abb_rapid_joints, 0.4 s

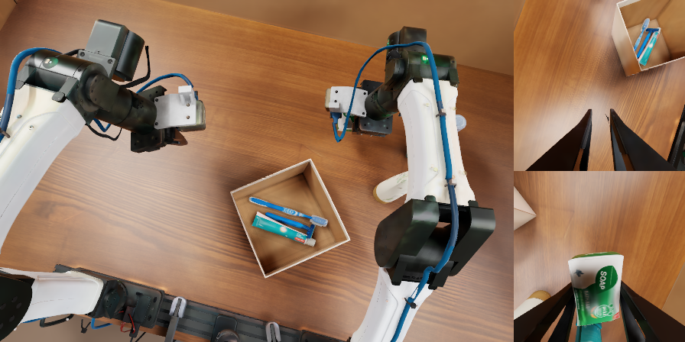R joints 8 137 128 -73 -7 -91, 493 -165 96, 11 15 -98, 98 14 13, 54. L joints -3 93 83 -68 23 67, 329 171 190, 16 -41 -90, -94 -33 -1, 24. Camera 145 -21 763, 26 6 -96, 25 -97 0
T_ROB_R: MoveAbsJ [8.1,137.1,128.2,-73.3,-7.2,-91.2], vmax, fine, tool0;
T_ROB_R: g_MoveTo 53.6;
T_ROB_L: MoveAbsJ [-3.3,93.1,82.7,-68.4,23.2,67.4], vmax, fine, tool0;
T_ROB_L: g_MoveTo 23.5;

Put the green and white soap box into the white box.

T_ROB_R: MoveAbsJ [8.9,137.9,128.2,-72.8,-8.9,-90.9], vmax, fine, tool0;
T_ROB_R: g_MoveTo 12.5;
T_ROB_L: MoveAbsJ [3.1,95.2,84.4,-70.3,25.9,71.7], vmax, fine, tool0;
T_ROB_L: g_MoveTo 24.9;
